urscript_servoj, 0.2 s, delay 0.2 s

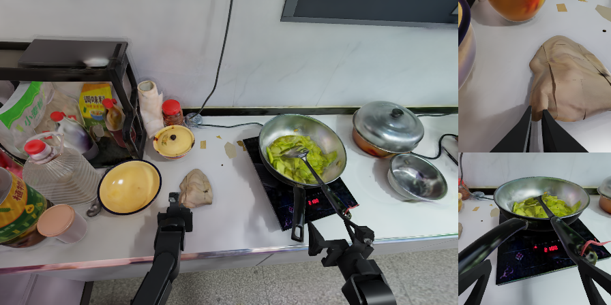R joints 1 6 -1 -113 -6 -1 42, 448 -227 189, 94 1 -34, 1 -100 0, 99. L joints 25 -14 -34 65 29 20 -26, 580 179 24, 81 -4 -59, -5 -100 0, 11. Camera 312 88 736, 56 -11 -82, -8 -99 8
servoj([0.0214, 0.1076, -0.0186, -1.9757, -0.1093, -0.0212, 0.7354]) # right
rq_move(3) # right
servoj([0.4444, -0.2513, -0.5998, 1.1408, 0.5041, 0.3434, -0.4571]) # left
rq_move(228) # left

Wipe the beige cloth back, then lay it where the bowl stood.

servoj([0.4239, -0.2758, -0.5825, 1.1632, 0.5182, 0.3434, -0.4660]) # left
rq_move(255) # left
